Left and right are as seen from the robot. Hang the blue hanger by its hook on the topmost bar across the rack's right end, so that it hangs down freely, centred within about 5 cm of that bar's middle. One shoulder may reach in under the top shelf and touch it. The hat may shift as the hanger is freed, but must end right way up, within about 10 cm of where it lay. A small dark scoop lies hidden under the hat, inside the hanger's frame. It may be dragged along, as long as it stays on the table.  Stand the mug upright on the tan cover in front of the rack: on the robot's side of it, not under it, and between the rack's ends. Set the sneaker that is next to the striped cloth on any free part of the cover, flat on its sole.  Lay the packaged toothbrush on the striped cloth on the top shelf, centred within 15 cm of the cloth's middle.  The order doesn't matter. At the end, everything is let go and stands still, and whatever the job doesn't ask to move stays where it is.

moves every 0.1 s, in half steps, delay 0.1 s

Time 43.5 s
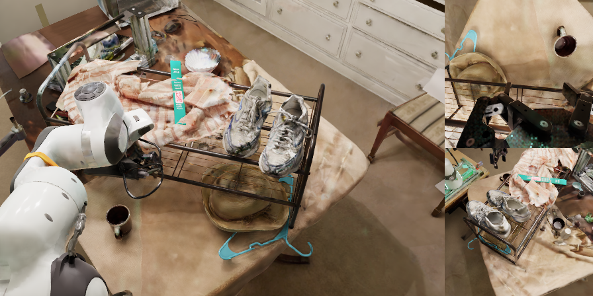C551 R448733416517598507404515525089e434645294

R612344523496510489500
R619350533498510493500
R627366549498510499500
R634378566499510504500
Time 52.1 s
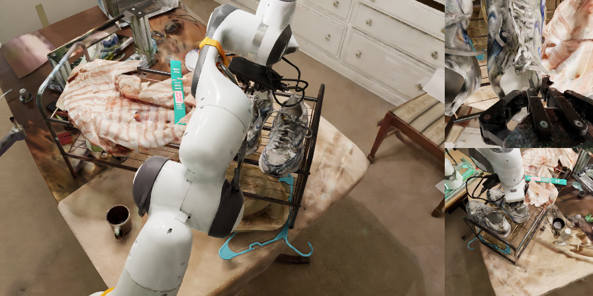C551 R520715472484598511410481538017e484672357

R499502494
R499502494
R500502497
R500502497
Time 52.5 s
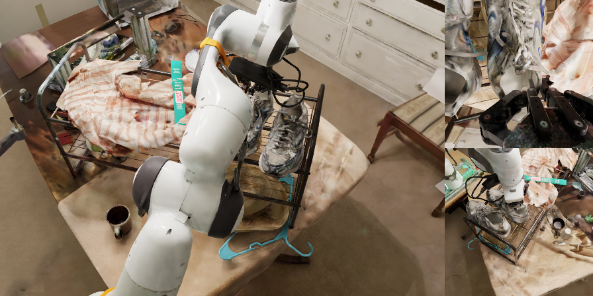C551 R520715472484598511410481538017e484671357

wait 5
R495478491
R490454484
R474432446
R459414416
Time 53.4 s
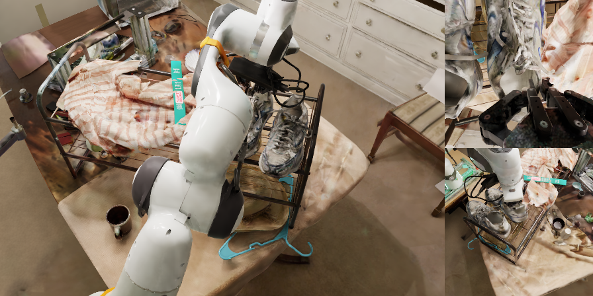C551 R519713469483598509410481538017e483668354

R440416379
R425426346504498498490
R405452336504496498490
R386486328502492497490
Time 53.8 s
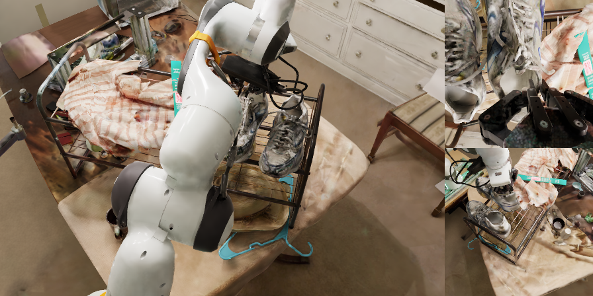C551 R511699453481598511409479536017e474656339

R368528332498490499490
R359560337497488500490
R358576344496486502490
R362568355502486501490
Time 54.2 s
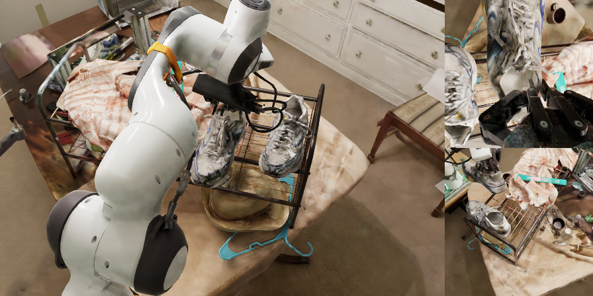C551 R492700429478597506407477531017e456645317

R366554376508484499490
R365544393512484497490
R364562423514484496490
R366582450514486496490
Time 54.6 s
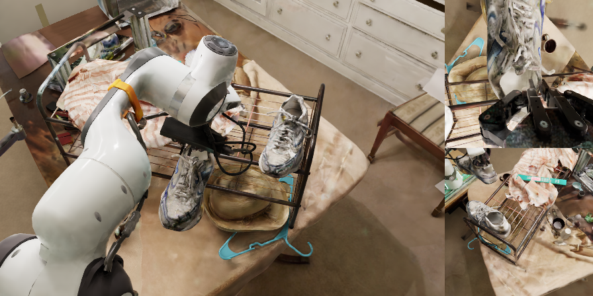C551 R471711409474597502406474523017e441644300

R379608486514486496490
R389624514512488494490
R408634532511488496490
R421636542511490496490
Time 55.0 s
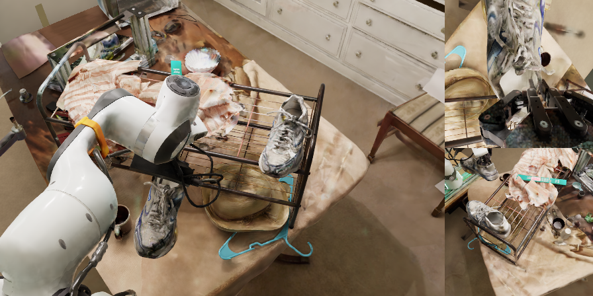C551 R454732404474596503405474517017e434646291

R440636544510492497490
R450636547508492499490
R464636545508494499490
R471636546507494501490
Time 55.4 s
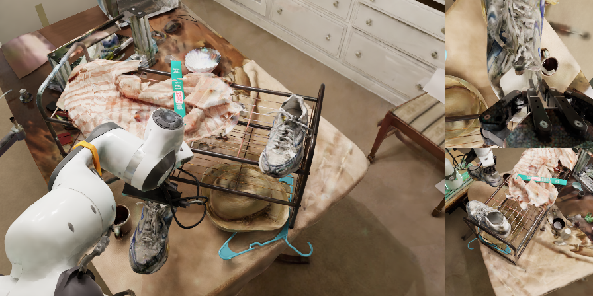C551 R448756404475597503404475515017e436645296

R477634545507494501490
R477632548507496501490
R476608550509496502490
R475588551508496503490
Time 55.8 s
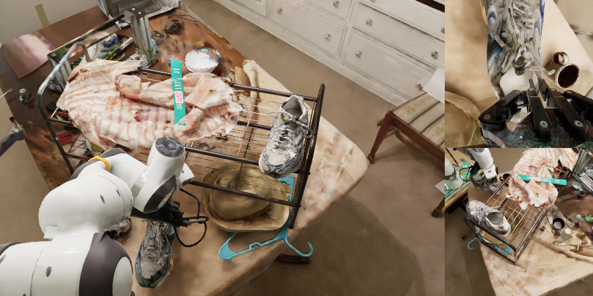C551 R448779403476597502404476515017e443644308

R475546554508496503490
R475514557509496502490
R477490558510496500490
R477478558510496500490
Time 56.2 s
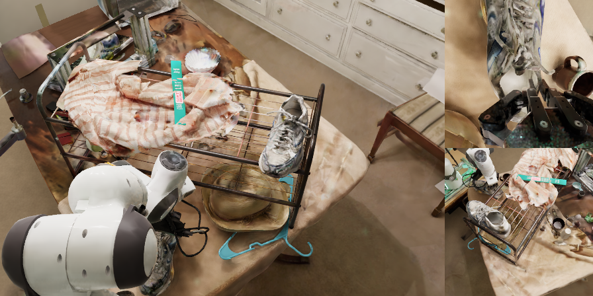C551 R448788403475597501404475515017e449644317

R478474557510496500490
R478474557510496500490
R480478551510496500490
R485486534506498502490
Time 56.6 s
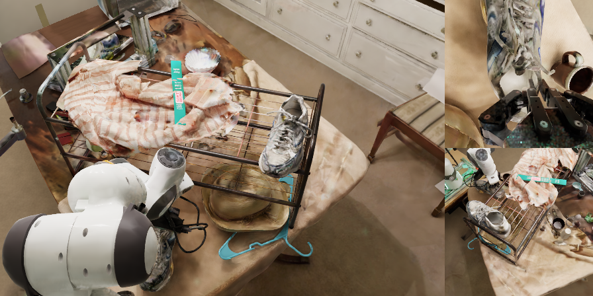C551 R446785408475597505404475512017e449644318

R491496518
R496504505
R498506499
R500504497
